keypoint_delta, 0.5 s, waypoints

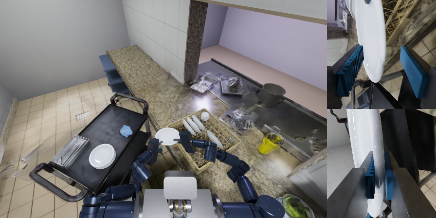R 66 943 577, -71 54 45, 35 82 -45, 8. L -44 913 523, 42 56 71, -15 81 -56, 40. Camera 1181, -2 71 70, 100 3 0

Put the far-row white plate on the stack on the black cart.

R501499501503507497497494504 L509507513501495503499508495
